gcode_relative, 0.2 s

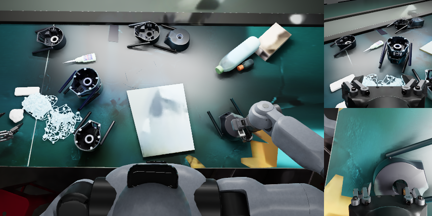R 285 -377 54, 1 0 -100, 97 25 1, 59. L 298 576 235, 72 -38 -58, -47 -89 0, 90. Camera 43 -13 1156, 31 0 -95, 1 -100 1

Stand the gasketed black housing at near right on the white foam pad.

T1 G91 G1 X0.0 Y0.3 Z-2.3 A0.1 B0.4 C0.2 S19.0
